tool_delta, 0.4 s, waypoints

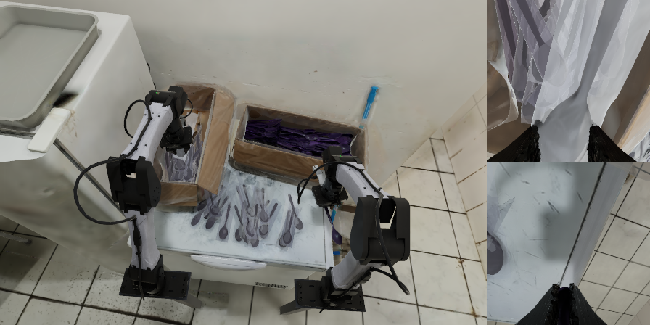R 298 880 364, 8 100 -5, 98 -7 17, 10. L -208 784 519, 0 100 1, 99 0 17, 31. Camera 984, 1 86 52, 100 -1 0

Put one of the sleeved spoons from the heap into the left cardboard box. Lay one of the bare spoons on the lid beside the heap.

R480493531509504532490 L521474548501497505469
